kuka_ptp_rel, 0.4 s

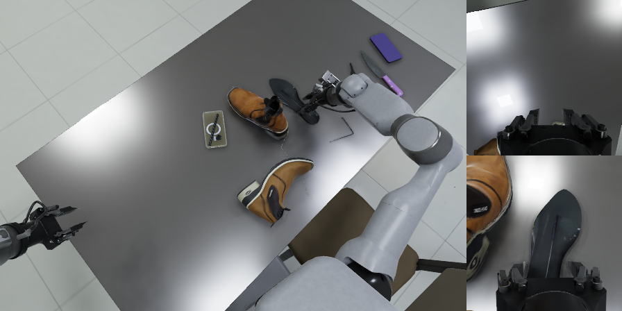R joints -110 -30 33 66 96 -13 -36, 567 -572 13, 50 17 -85, 36 -93 4, 70. L joints 80 44 -54 -83 112 -4 -75, 499 256 327, 23 -46 -86, 97 1 25, 36. Camera 146 36 1104, 33 -22 -92, -56 -83 0

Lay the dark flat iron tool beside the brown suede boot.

R: PTP_REL {A1 12.36, A2 -0.16, A3 -5.30, A4 2.34, A5 -2.83, A6 -5.37, A7 -3.55}
R: GRIP(69.8)
L: GRIP(37.3)
